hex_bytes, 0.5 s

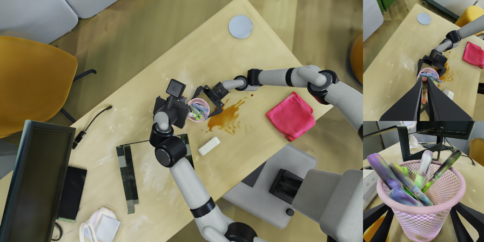R 68 1151 123, -74 18 -64, -66 -1 76, 84. L 8 926 132, 45 72 54, 87 -20 -46, 8. Camera 1200, 0 100 7, 100 0 0

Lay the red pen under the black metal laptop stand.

8008008008008008002502DC7CE604A6876B634FB6
